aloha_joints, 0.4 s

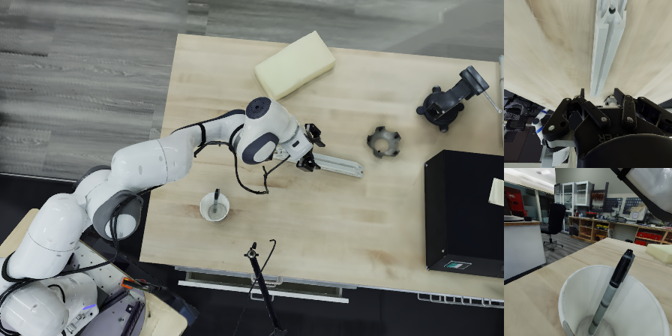R joints 0 64 -38 -60 6 141 53, 789 -390 80, 22 -54 -81, 93 37 0, 70. Camera 352 -442 1355, 22 15 -96, 57 -82 0
[-0.001, 1.111, -0.655, -1.055, 0.099, 2.465, 0.924, 0.80]

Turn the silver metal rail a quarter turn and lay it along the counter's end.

[-0.007, 1.120, -0.655, -1.036, 0.086, 2.454, 0.939, 0.79]
